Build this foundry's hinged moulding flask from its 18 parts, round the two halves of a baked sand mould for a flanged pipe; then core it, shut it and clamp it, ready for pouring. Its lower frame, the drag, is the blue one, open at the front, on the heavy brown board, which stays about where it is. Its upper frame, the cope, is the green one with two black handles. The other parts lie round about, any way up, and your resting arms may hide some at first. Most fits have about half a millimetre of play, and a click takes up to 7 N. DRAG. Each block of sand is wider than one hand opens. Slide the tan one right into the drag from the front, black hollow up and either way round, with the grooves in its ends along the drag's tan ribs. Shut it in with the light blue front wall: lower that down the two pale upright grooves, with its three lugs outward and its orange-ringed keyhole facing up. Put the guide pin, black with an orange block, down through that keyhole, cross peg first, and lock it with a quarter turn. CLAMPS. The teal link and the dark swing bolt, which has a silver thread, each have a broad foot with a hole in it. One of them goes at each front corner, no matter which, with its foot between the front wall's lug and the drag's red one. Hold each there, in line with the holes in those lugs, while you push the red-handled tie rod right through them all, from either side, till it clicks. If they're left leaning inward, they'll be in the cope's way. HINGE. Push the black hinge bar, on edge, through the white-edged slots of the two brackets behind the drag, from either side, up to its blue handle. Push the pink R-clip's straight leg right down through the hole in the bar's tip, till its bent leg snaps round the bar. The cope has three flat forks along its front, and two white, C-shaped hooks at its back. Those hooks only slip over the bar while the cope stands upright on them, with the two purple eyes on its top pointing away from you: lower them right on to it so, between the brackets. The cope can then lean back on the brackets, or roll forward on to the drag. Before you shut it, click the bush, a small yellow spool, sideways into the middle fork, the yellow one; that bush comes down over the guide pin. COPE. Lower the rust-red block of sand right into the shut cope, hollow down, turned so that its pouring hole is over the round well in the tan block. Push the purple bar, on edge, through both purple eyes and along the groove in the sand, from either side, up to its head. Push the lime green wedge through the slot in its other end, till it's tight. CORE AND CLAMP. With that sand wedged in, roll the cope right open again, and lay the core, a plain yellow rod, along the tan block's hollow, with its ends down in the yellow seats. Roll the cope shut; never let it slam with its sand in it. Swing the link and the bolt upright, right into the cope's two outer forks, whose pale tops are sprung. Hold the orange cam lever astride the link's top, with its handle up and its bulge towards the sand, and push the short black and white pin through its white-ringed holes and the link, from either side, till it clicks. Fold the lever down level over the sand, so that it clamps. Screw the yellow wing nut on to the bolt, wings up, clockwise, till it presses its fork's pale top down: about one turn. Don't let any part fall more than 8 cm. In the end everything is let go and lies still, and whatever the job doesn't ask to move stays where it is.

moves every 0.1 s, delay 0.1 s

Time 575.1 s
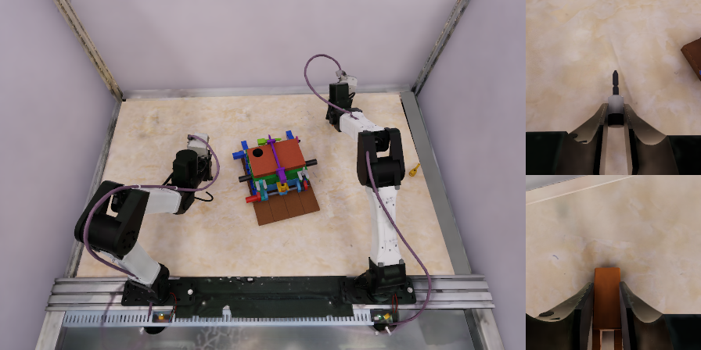C560 R559736449524560576596499471023 L445727390512540591599503485015

R500501499500500500478
R500495499
R500489498
R500478498
R499467498
R500467498
R500468499
R499468500
R499468501
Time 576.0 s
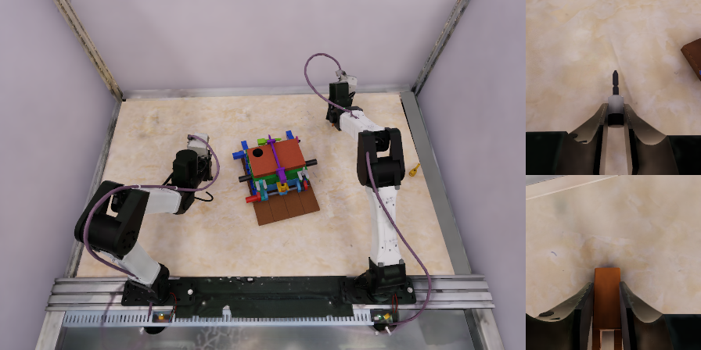C560 R559736449524562574596498471023 L445727390512540591599503485015

R499468502
R499468502
R499469502503500500490
R499471504504500500490
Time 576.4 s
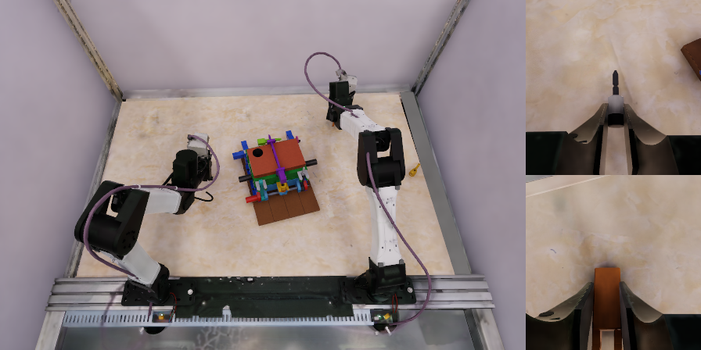C560 R559734448524563574596498471023 L445727390512540591599503485015

R499479504504500500490
R499493502
R500506499
R501512499
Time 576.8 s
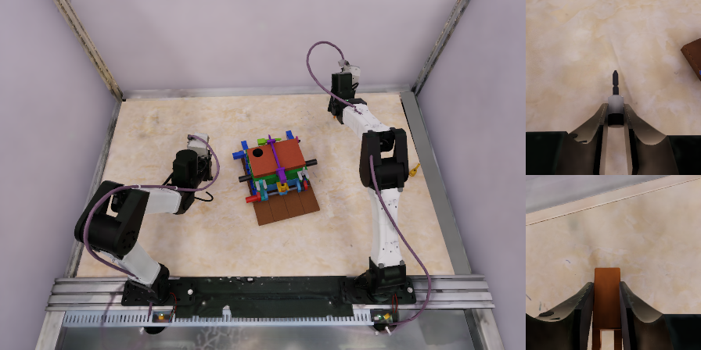C560 R559725449524560577596500471023 L445727390512540591599503485015

R501512499
R501512499
R501511499
R501511499
R501511499
R500511499
R500510499
R504511485498495500490
R509511470498489500490
R509507462499486500490
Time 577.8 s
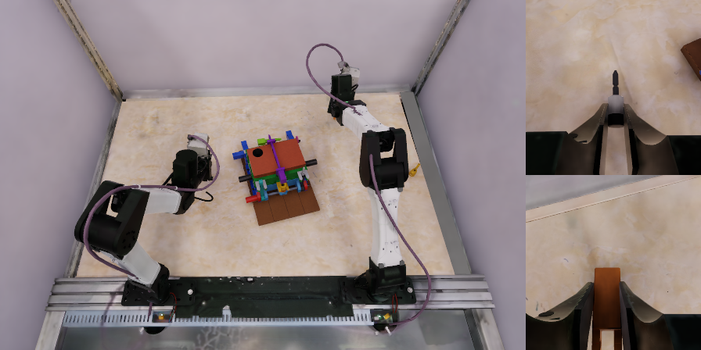C560 R559730447523562575596498473023 L445727390512540591599503485015

R511480465504483501490
R512471467506481501490
R507471472507480502490
R505471472508479502490
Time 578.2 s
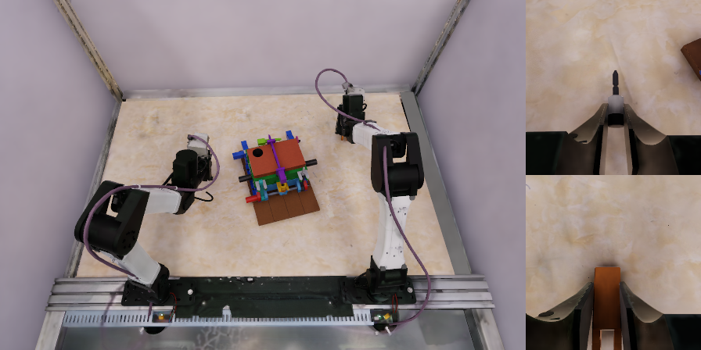C560 R564737432514566574599496485024 L445727390512540591599503485015

R503472471508478502490
R502473473508478502490
R503472471508478503490
R503474470508477503490
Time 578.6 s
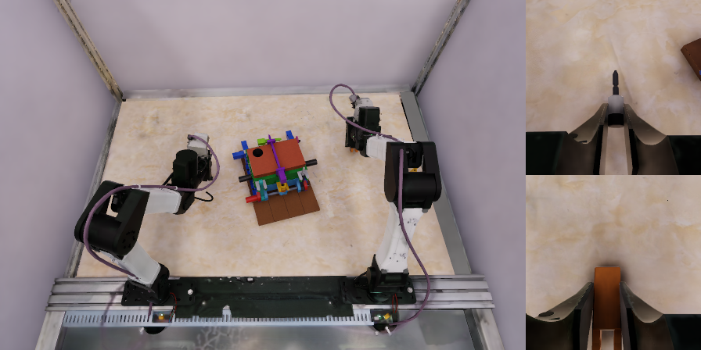C560 R568736418500566575600497503024 L445727390512540591599503485015

R502476470507478502490
R501476469507477502490
R501477468507476502490
R499479468507477502490
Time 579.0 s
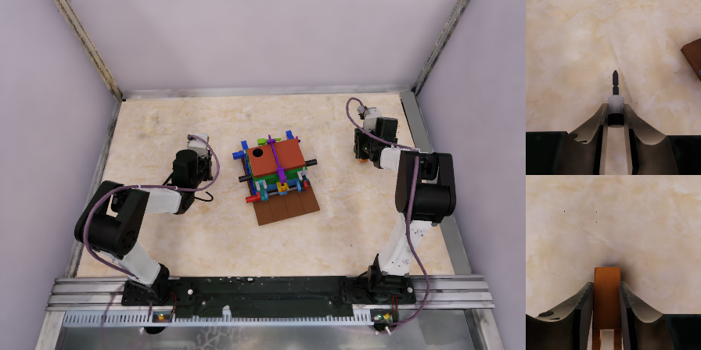C560 R572735406486566574598498520024 L445727390512540591599503485015

R501482464506477502490
R500484461505476502490
R498486461504476503490
R498489457503475503490
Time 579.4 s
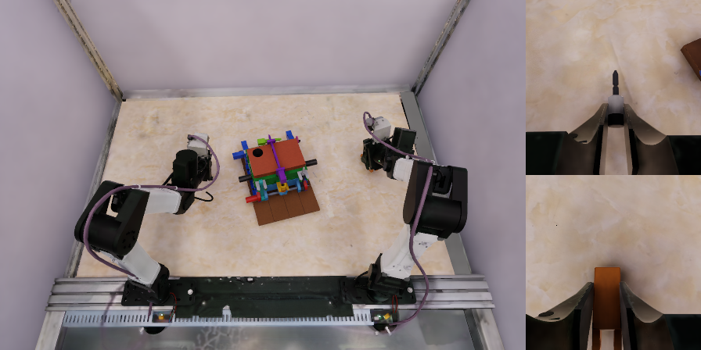C560 R576733397476563574594497533024 L445727390512540591599503485015

R496491454502475504490
R494493454501476504490
R493498453500476504490
R492503455500477505490
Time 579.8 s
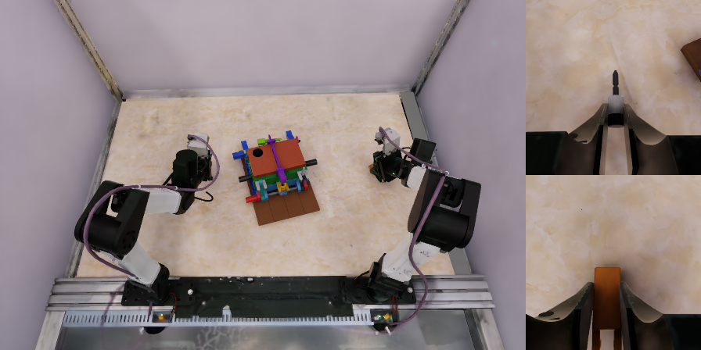C560 R580733386465563570587495548024 L445727390512540591599503485015

R489503464500481506490
R485506474500486506490
R482507485500489507490
R482505490500492507490
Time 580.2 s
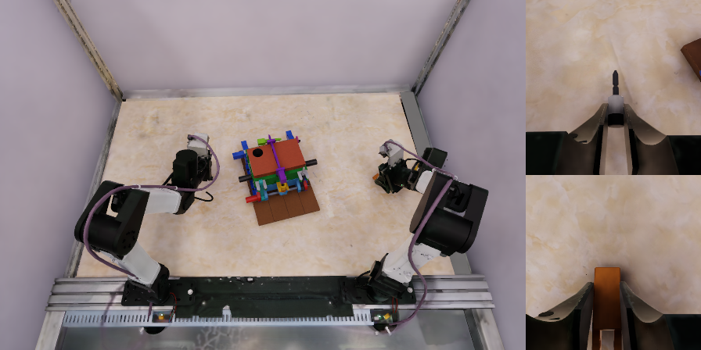C560 R582736378458564565580493559024 L445727390512540591599503485015

R485502492499494508490
R486500493499496508490
R486500493499496508490
R487500493498497508523
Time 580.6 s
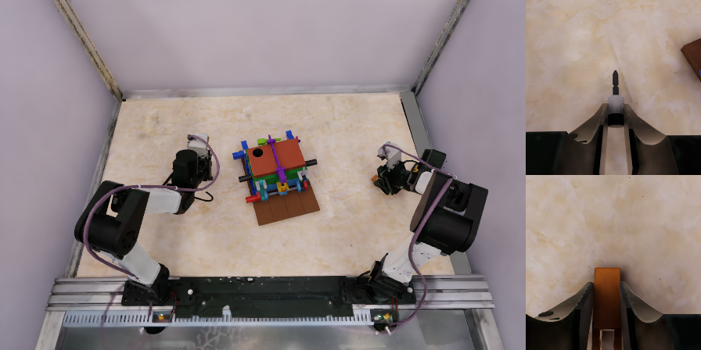C560 R581736377456563564578492562024 L445727390512540591599503485015

R487500493498497508523
R488500493498497507522
R490501493498498506500
R493500494498499504500
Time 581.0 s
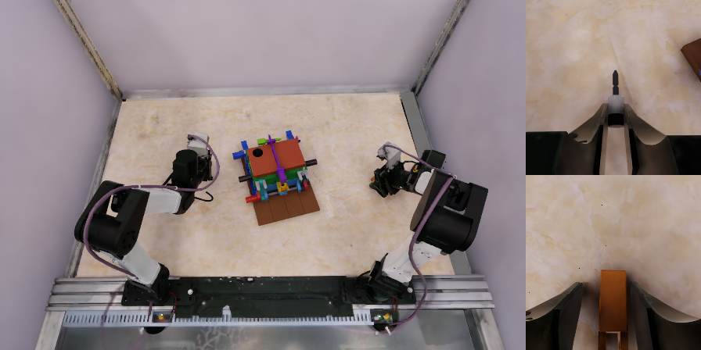C560 R579736377452561563577496563045 L445727390512540591599503485015

R496500497
hold
R503495497
R505490495
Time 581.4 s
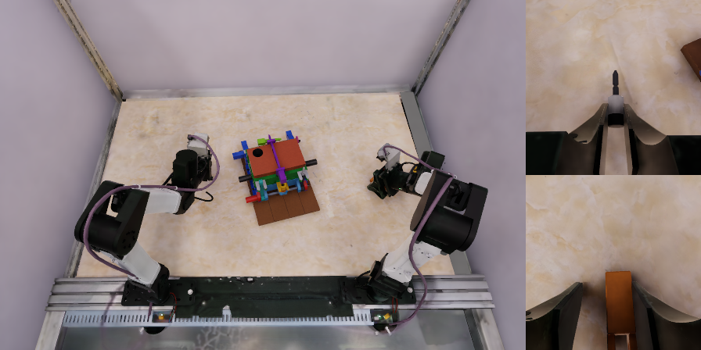C560 R578736375450561561577499564046 L445727390512540591599503485015

R510481491
R514471488
R513472492
R510474501504499497500
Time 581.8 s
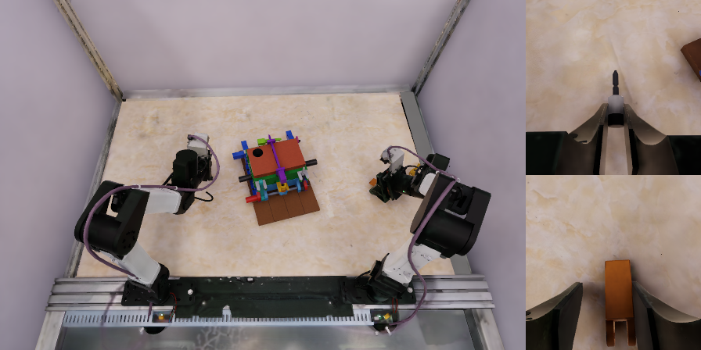C560 R579735371449562560578503563046 L445727390512540591599503485015

R505482505504498497500
R503487506504499497500
R505487507504499497500
R506487509505499497500
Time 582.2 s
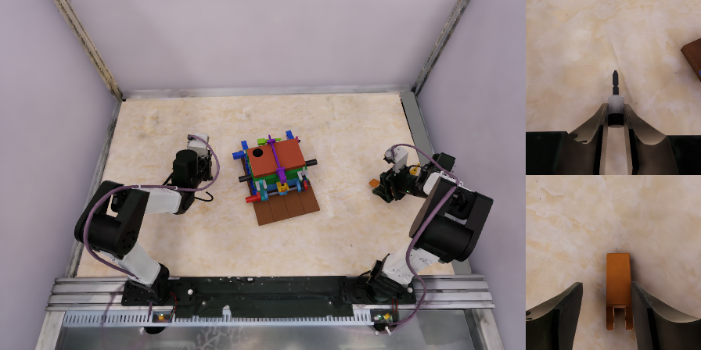C560 R580732369448562559577504563046 L445727390512540591599503485015

R506487509505500497500
R505490507504500497500
R502494503503500498500
R502498502
